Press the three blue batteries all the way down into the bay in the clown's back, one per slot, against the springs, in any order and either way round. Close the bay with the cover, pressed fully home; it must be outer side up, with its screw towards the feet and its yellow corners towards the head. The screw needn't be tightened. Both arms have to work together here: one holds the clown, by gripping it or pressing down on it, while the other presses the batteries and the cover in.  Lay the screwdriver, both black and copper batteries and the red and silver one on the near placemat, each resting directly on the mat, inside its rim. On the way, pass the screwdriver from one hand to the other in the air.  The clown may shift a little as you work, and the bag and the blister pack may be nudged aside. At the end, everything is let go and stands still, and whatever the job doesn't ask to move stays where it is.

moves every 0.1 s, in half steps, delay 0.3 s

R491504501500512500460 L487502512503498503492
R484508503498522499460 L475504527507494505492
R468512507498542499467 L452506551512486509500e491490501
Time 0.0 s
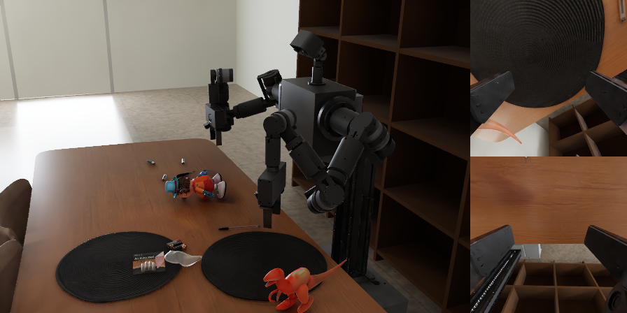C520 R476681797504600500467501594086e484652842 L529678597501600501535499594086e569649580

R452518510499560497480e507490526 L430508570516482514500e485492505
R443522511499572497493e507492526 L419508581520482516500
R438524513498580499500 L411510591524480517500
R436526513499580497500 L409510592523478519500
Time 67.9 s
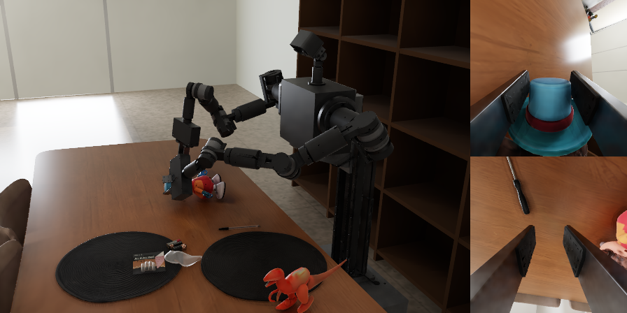C520 R441686750488599495558503419032e479646799 L431692696444558559491425565046e538643630

R486530527502496494500
R493528512501500496500
R498526506503500497500
R499524502504500495500
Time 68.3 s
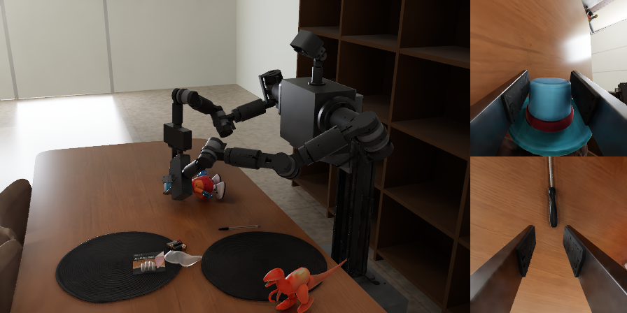C520 R434695763497600498565501424032e478648805 L431692696444558559491425565046e538643630

R499514502e505508487
Re505510491
hold
hold
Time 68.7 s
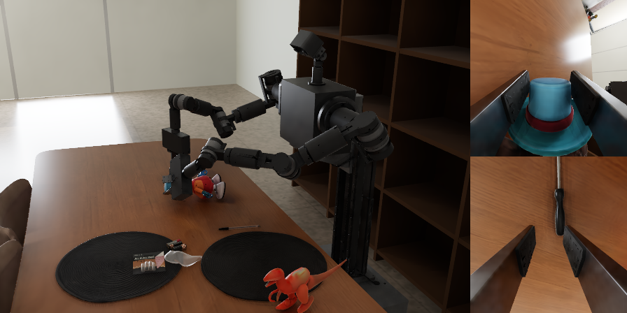C520 R433701765500600500564500424032e479649805 L431692696444558559491425565046e538643630

hold
R505508491500494500495 L500500500500500500523
R512514483500486500495 L500500500500500500523
R515528482500486500500 L507494492500500500507
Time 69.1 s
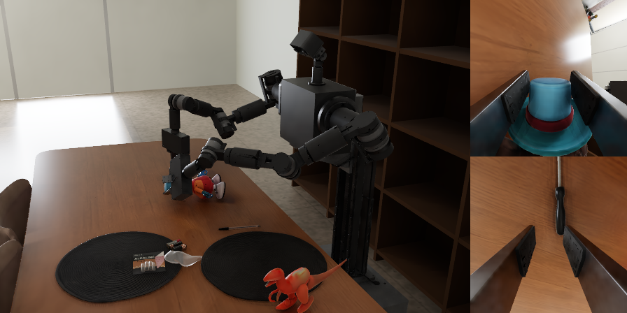C520 R433701765500600500564500423032e479650804 L431692696444558559491425565046e538643630

R512540485500490500500 L514486484
R507534492 L523478472
R501526498 L533470463
R498514499500500500480 L527478467
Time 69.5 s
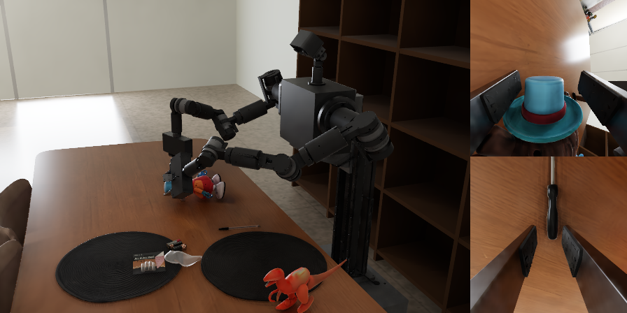C520 R436705762500600500571500429029e480652803 L432690696444557560491424565068e539644627

R500502500500500500480e507512492 L517484476
R500500500499498502494e507510492 L509492488
R501500498500500500495
R500500500500500500495
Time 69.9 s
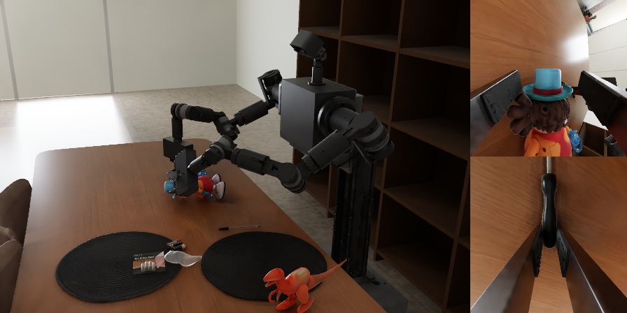C520 R436710761500600500572500430015e482655803 L437685689444558560491424565068e542647617

hold
hold
R504482501 L516494504501502498468
R506464502 L531486507502506494468
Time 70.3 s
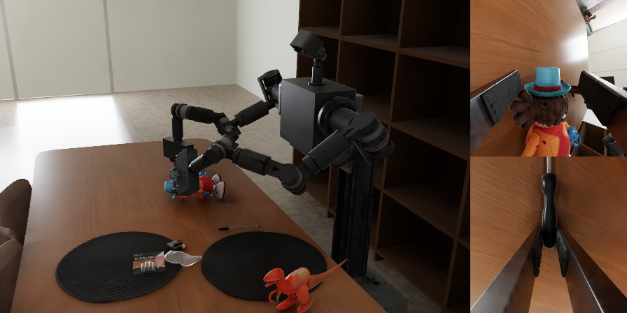C520 R436710760499600500572500431015e482656802 L438684689444558560491424565068e543648615

R519444477489508496490 L564472513505514487490
R534428455479514492490 L591458518507520481500
R546434425467522490490 L605450521509522480500e513506477
R557446397455530488490 L613446524512524479500e513510481
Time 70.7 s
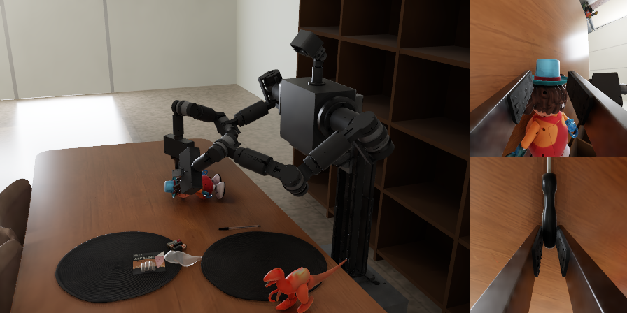C520 R438705760500600498571499430014e482655801 L444683690449559562491424565039e544648613

R561450390454530481490 L609450523511524481500
R563450393455528477490 L599454519511522483500
R561448390455526477490 L570468513509514488500
R561448390456526475490 L543478509507508492500
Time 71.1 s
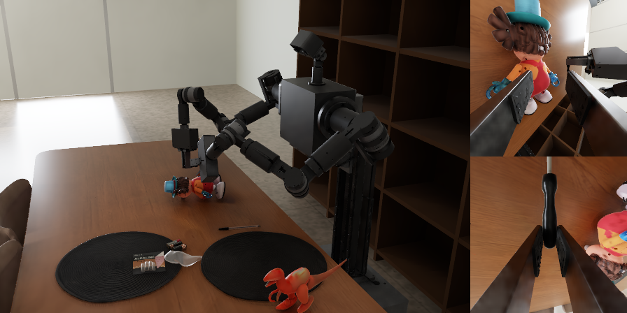C520 R448691742506596471555473421014e484657799 L467672695470560574490421560038e546648608

R558452400461524473490 L521490506504504495500
R555456407463520474490 L506498502
R539468433473514482490
R526480458483508488490e507514515
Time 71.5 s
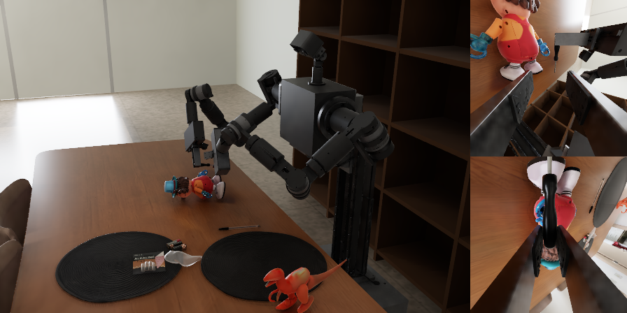C520 R462680718513579439529439427014e490665792 L481665698482558580489418557038e547648605

R509490480493504495490e494504523
hold
hold
hold
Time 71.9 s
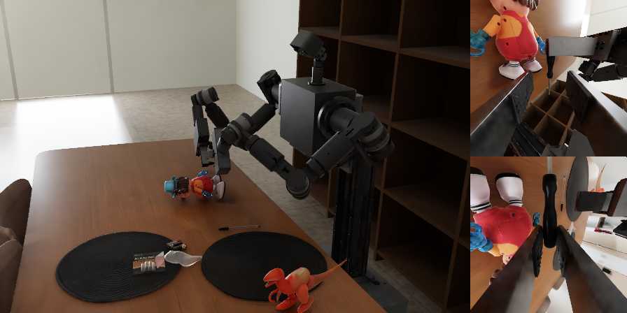C520 R470674704516564425514423437014e496669790 L481665698483558580488418556038e547648605

hold
L498508510499502502495
L496516522499504504495
L493526538
L492534550499504502500
L494528540
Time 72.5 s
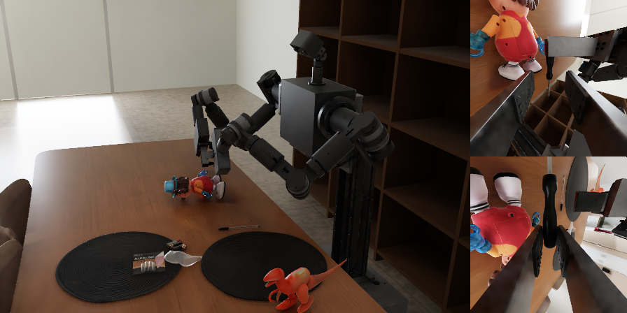C520 R470674704516564425514423437014e495669791 L481666699483558580489418557034e547648606

L494518528
L497508514500500500473
L501502504500500500473
L500500500500500500494
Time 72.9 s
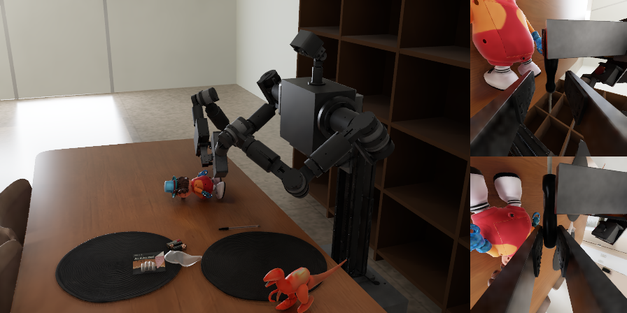C520 R470674704516564425514423437014e495669791 L480672707484558580491419557034e545650611

hold
hold
hold
hold
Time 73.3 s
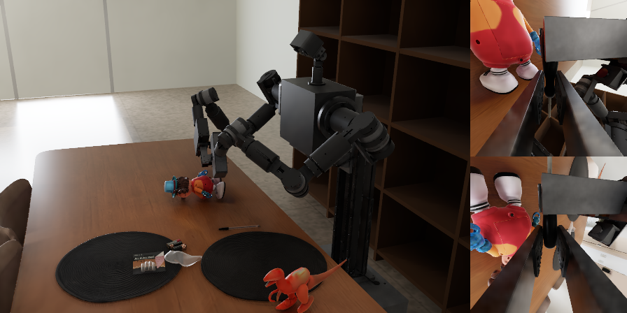C520 R470674704516564425514423437014e495669791 L479672709484558580492419557011e545650613

hold
hold
hold
R500500500500500500521
R500500500500500500521
R502500501500500500507
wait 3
R498492510
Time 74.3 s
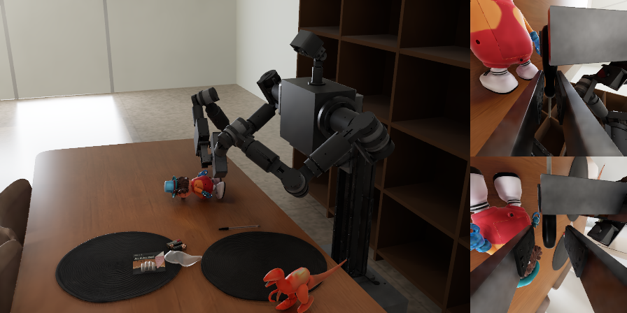C520 R470673704515564425514423438034e495669791 L479672709484558580492419557011e545650613

R496484518
R491474537 L504490484
R487468553e471488545 L507480469
R484472562e470488553 L516490433490500498490
R479480569 L526502405480500497490
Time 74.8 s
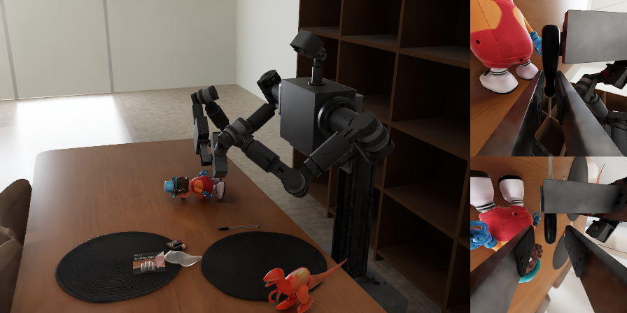C520 R469671707516564425514423437034e494669792 L480672708484558580492419558011e545650612

R484486550 L535522387470498493490
R491490531 L540538378464498493490
R496496516 L539544376462500493490
R499500504 L539544376463500491490e521490465
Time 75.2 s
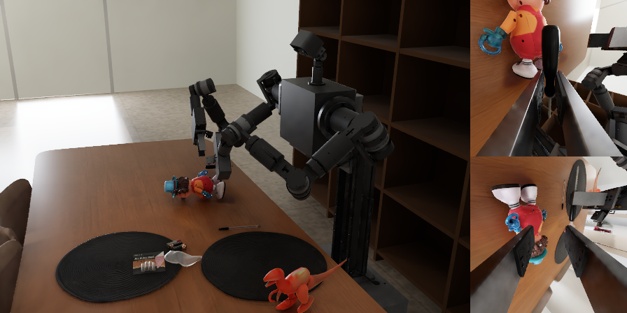C520 R466666720515564425513423437034e489667801 L484672692486566573490425566011e548646603

L541542377462500493490e522498470
L540542378462500493490
L541542377462498493490
L541542377462498493490
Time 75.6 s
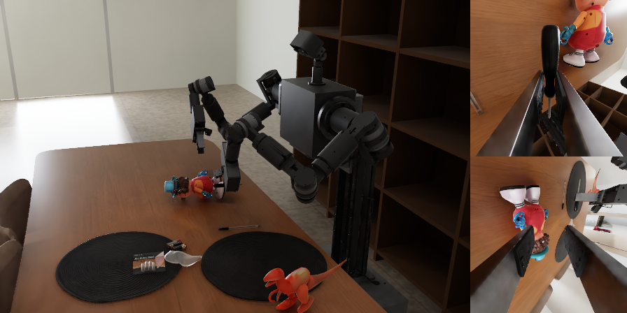C520 R465665723516564425514423437034e488666802 L493680665490585552486447584011e552642592

L541542377462500493490e525512479
L542542375462500493490e525522484
L538542390467498492490
L531538403469498493490
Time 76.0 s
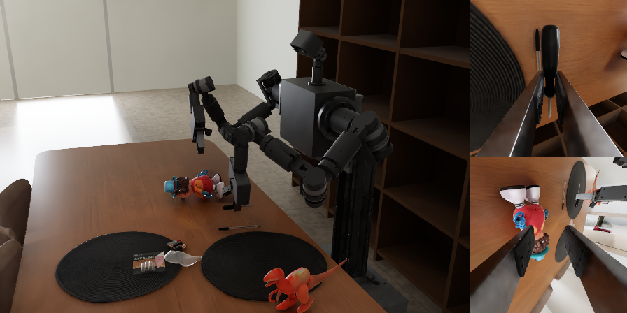C520 R465665723516564425514423437034e488666802 L502690638495597525483475595011e558639585

L519548441482500498490
L509560476e519552507
L505546493e511552517
L502528501
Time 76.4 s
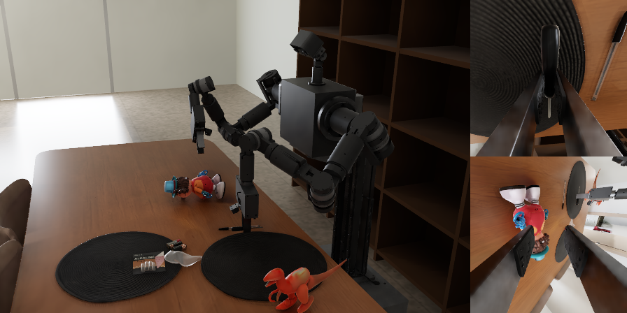C520 R465665723516564425514423437034e488666802 L509699617500600501482499598011e563642581

L500514500
L501508498
L500504500498500499514e498512510
L500500500498500499514e497512509
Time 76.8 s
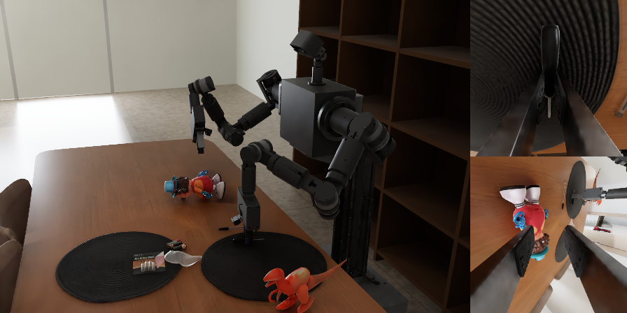C520 R465665723516564425514423437034e488666802 L510707614500600500482500598011e566650582

L500500500500500500505
hold
hold
hold
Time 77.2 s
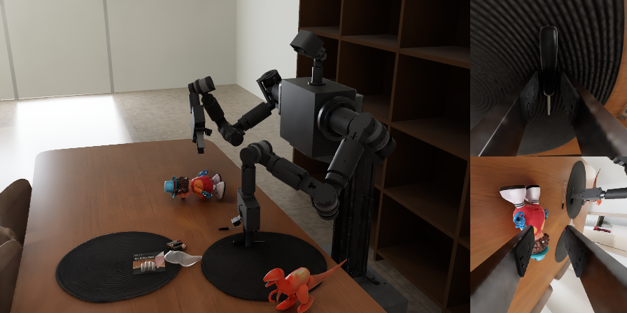C520 R465665723516564425514423437034e488666802 L510708614500600499482501598025e565651583

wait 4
L497480501
L497462501
L461460503495492507500
L426462505493482514500
L393470508490474522500
L371478508487470525500e439492567
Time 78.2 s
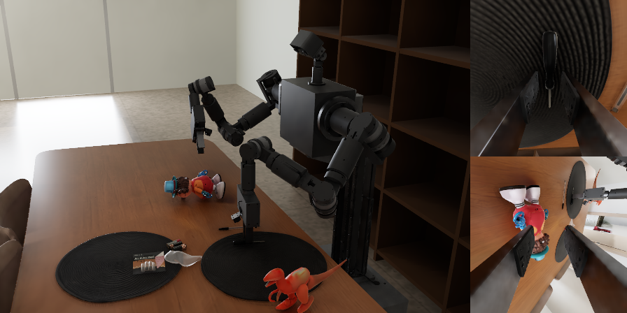C520 R465665723516564425514423437034e488666802 L509703614500600498481501598025e563649585

L367480509489470526500e441492574
L367482509490470526500
L386482509491474524500
L405486510494478523500
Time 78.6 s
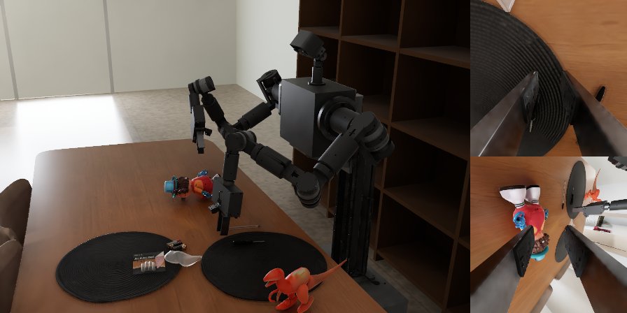C520 R465665723516564425514423437034e488666802 L485698615485598488461505592025e552646595

L437500505496488516500e481502546
L464510500498496506500e490510535
L481520499
L492524499
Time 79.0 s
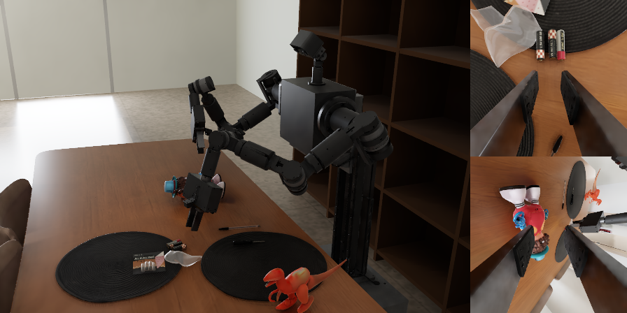C520 R465665723516564425514423437034e488666802 L461695617471593479444501583025e544642607

L497516497
L500504500
hold
hold
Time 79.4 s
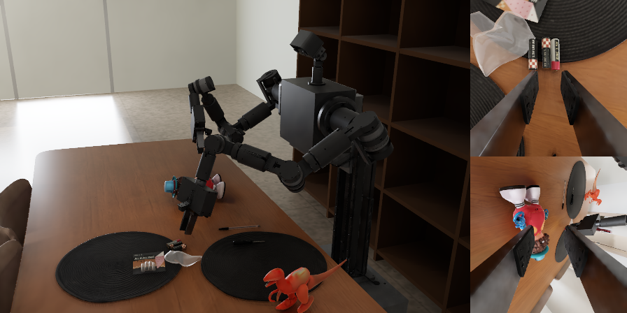C520 R465665723516564425514423437034e488666802 L457699616470593478443501582025e543643611

L482502491496498505500
L464504481495498509500
L438504465491498514500
L416506450487496519500
L431514462490496516500
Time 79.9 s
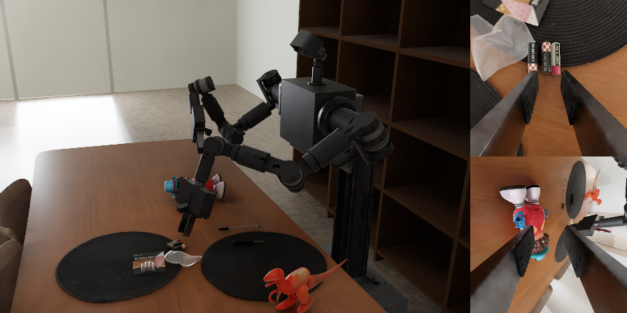C520 R465665723516564425514423437034e488666802 L455700615468592476442501582025e542643612

L452524474492498510500
L475526487
L492522499500500500500
L509512510507500494500
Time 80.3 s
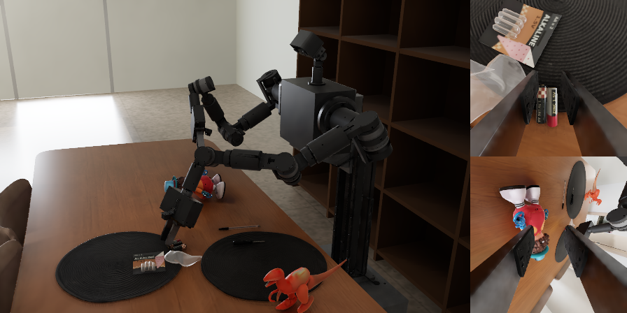C520 R465665723516564425514423437034e488666802 L441704606459586469440501580025e539639618

L521502518508500490500
L525500520508500490500
L525500520508500490500
L524502517508500490500
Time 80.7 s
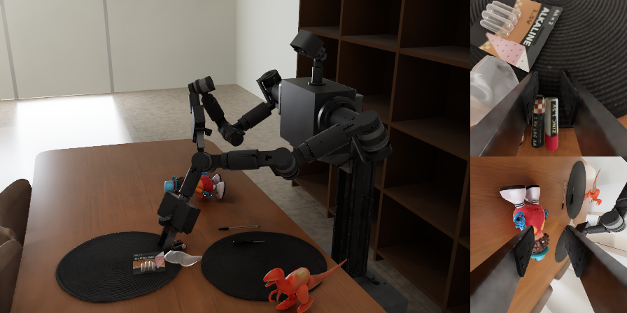C520 R465665723516564425514423437034e488666802 L440707606461587469440501580025e538636622

L522502516508500490500
L511500510504500495483
L501498503501500498483
hold
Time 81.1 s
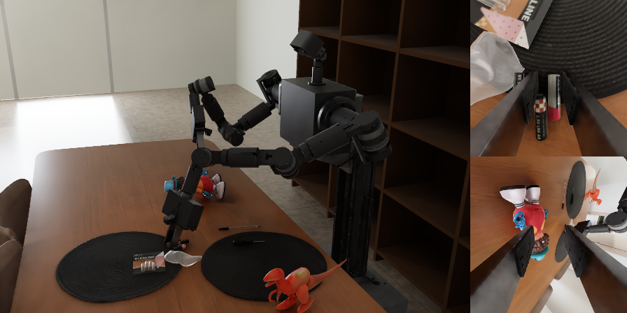C520 R465665723516564425514423437034e488666802 L445707610468591474440501580025e538636622

hold
hold
L499500502500500500504
hold
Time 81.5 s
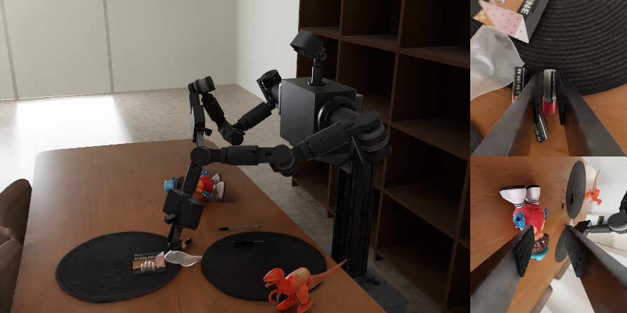C520 R465665723516564425514423437034e488666802 L446707611469592475440501580013e537634623

Le502506494
Le503506492
L502484501e503504486
L505466498e505502481
L523456489
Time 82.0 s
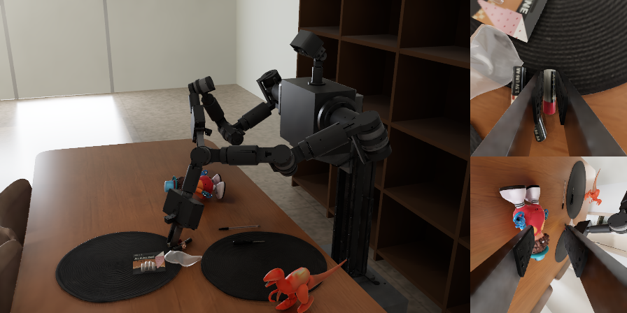C520 R465665723516564425514423437034e488666802 L446707611469592476440501580013e537634622

L542450483500502500500
L570474470500510500500
L594496460500516500500
L611508451501516498500
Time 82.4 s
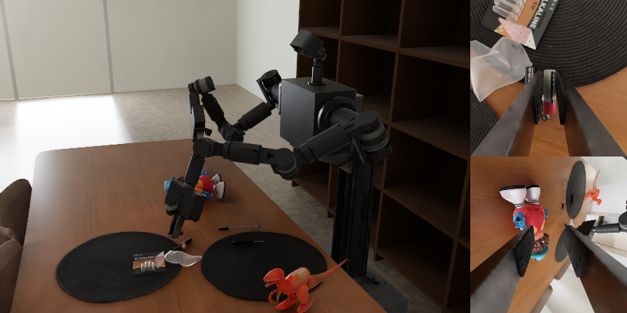C520 R465665723516564425514423437034e488666802 L449699610468592476441501581013e540637615

L616506451500518500500
L601512458498516499500
L585516465499514497500
L553532477501508498500
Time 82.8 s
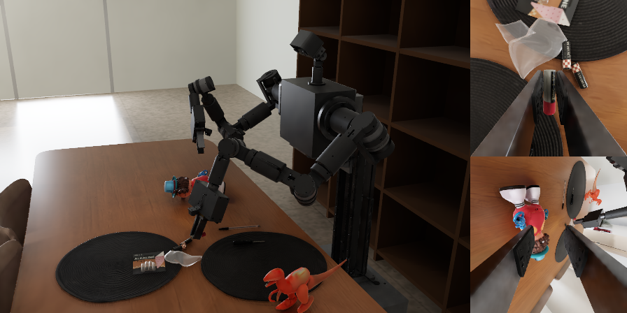C520 R465665723516564425514423437034e488666802 L470696602465592480451500587013e554650596

L526550488
L510540495
L503524497
L501514498
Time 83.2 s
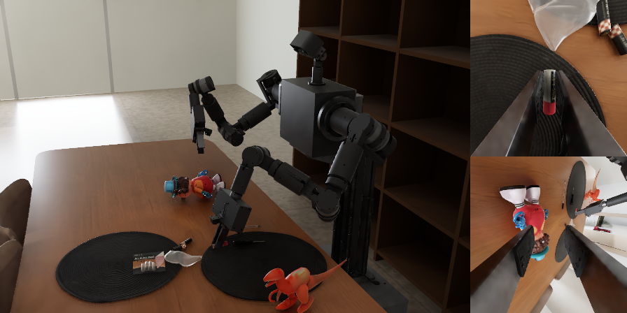C520 R465665723516564425514423437034e488666802 L485702596465592483458501591013e568657585

L501508498
L498504499500500500514
L498500499500500500511
hold
